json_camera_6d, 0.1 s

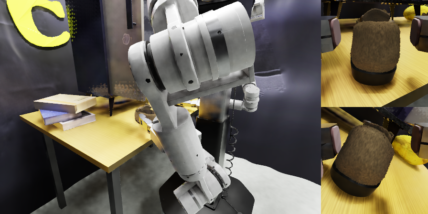R 132 -83 1172, -81 -19 56, 51 -70 50, 101. L -36 41 810, -41 -29 86, 91 -12 40, 102. Camera 362, 0 -95 -31
{"right": {"position": [0.132, -0.083, 1.172], "rotation": [-0.296, -0.686, -0.665, 0.508, -0.702, 0.498], "gripper": 0.101}, "left": {"position": [-0.036, 0.041, 0.810], "rotation": [0.009, -0.950, -0.312, 0.910, -0.122, 0.396], "gripper": 0.102}}

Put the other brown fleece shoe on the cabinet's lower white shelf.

{"right": {"position": [0.135, -0.078, 1.176], "rotation": [-0.243, -0.756, -0.608, 0.537, -0.626, 0.565], "gripper": 0.101}, "left": {"position": [-0.041, 0.044, 0.821], "rotation": [0.010, -0.950, -0.313, 0.909, -0.122, 0.398], "gripper": 0.102}}
